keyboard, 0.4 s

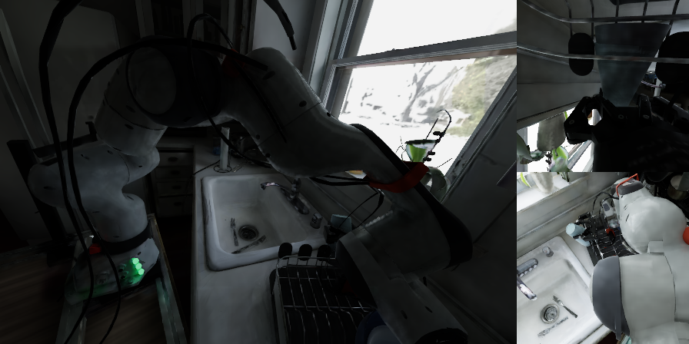R 312 361 426, 13 28 95, -99 9 11, 64. Camera 528, 5 43 90, 99 -12 0

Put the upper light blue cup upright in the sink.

> r69 w39 e10 l5 x40
